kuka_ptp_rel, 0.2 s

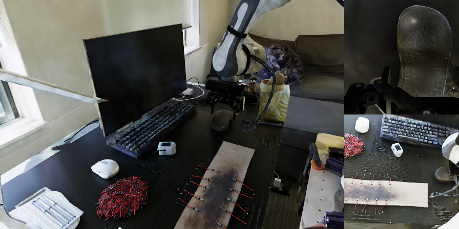R joints -30 27 3 -133 5 165 53, 476 -241 43, 9 1 -100, 99 10 9, 87. Camera 158 611 497, 50 -75 -44, -84 -54 -5

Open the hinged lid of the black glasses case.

PTP_REL {A1 -0.03, A2 0.20, A3 0.03, A4 0.06, A5 -0.04, A6 0.14, A7 0.02}
GRIP(87.6)
